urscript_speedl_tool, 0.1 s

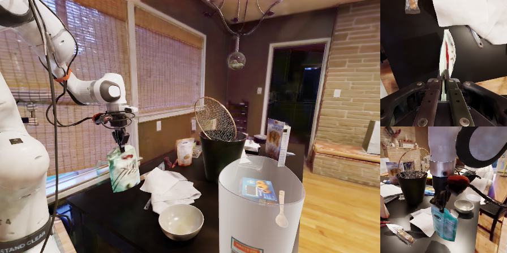R -318 291 841, 7 100 -5, 73 -8 -68, 6. Camera 531, 0 20 98, 100 -2 0

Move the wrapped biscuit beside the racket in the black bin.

speedl(in_tool([0.000, 0.002, 0.010, -0.04, 0.02, 0.01]), a=5)
rq_move(254)
